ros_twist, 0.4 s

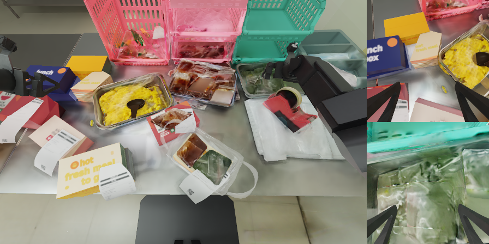R 737 -389 62, 56 3 -83, -7 -99 -8, 98. L 558 471 198, 64 -18 -75, -26 -97 1, 85. Base. Camera 218 23 549, 49 0 -87, 1 -100 0

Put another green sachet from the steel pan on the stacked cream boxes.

right_twist: {linear: {x: -0.004, y: -0.001, z: -0.037}, angular: {x: 0.00, y: 0.02, z: 0.00}}
right_gripper: {position: 0.098}
left_twist: {linear: {x: 0.000, y: 0.000, z: 0.000}, angular: {x: 0.00, y: 0.00, z: 0.00}}
left_gripper: {position: 0.086}
cmd_vel: {linear: {x: 0.000, y: 0.000}, angular: {z: 0.000}}
